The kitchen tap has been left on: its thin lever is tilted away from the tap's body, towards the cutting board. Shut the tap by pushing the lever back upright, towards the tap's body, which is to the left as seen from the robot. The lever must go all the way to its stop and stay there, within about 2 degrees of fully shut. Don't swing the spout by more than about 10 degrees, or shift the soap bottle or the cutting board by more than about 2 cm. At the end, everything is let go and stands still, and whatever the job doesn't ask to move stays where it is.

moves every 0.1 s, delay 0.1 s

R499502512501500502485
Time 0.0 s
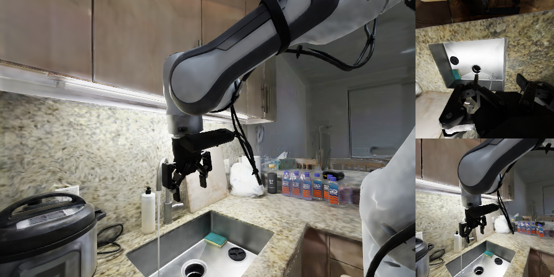C500 R487540362505598522429519432089e587451292

R497503524503501503485
R495507546505501506474
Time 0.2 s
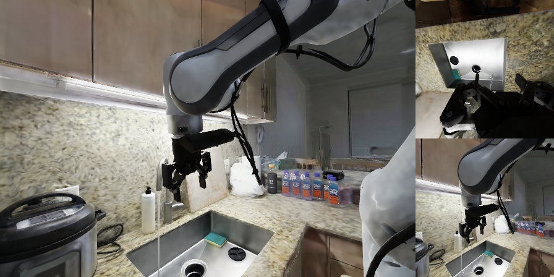C500 R486540362504597522428518433080e587450292

R494510565507501508484
R494513580508501510471
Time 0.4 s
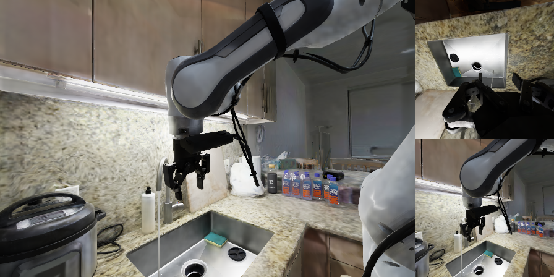C500 R485541368501597524427517434069e586450293

R493515588509501511479
R491516591509501511474
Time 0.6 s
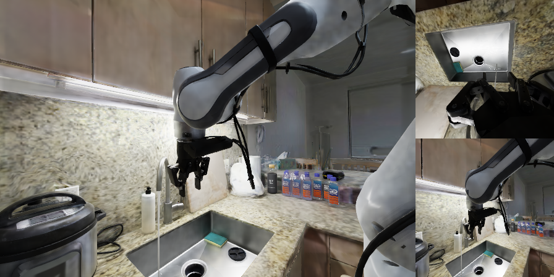C500 R484542380496596528425516435051e583449296

R490516591510501511483
R488516591510501511471
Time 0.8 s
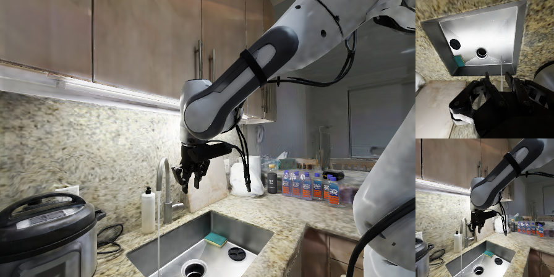C500 R483545393490594533424514437040e578448301

R487515592510501512478
R484514593509501512473
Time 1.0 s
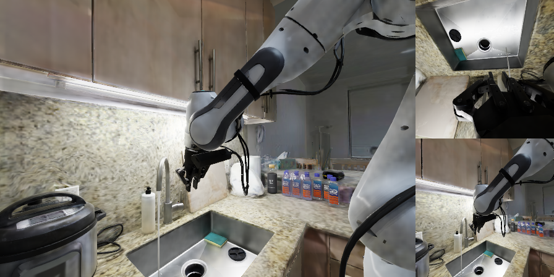C500 R482547406485591538422513439023e574447307

R483515594509501512482
R481516595509501512485
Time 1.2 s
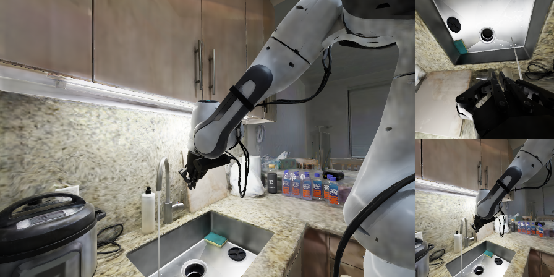C500 R481549418479588543421510440011e569447315

R480517596510502512492
R479519596510502512500
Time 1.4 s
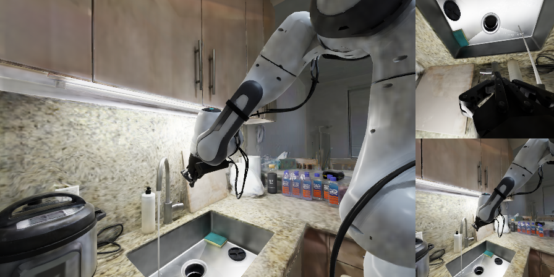C500 R480551431474584547420509440000e565449325

R478521596509503513500
R477522592509502513500
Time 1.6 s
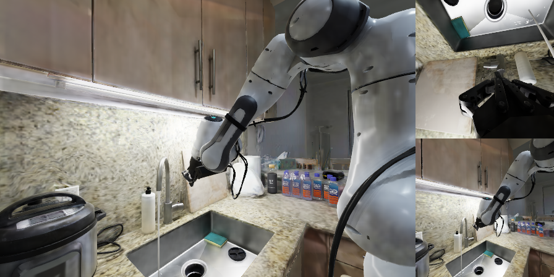C500 R478554444470580551419507442000e561451335

R476522589509502513500
R475522576508501511500
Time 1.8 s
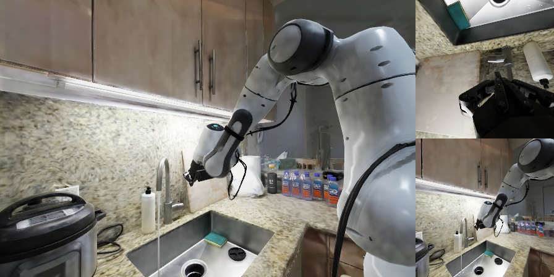C500 R477557457466576555418504443000e558456346

R474521565507501509500
R475516547506501507500
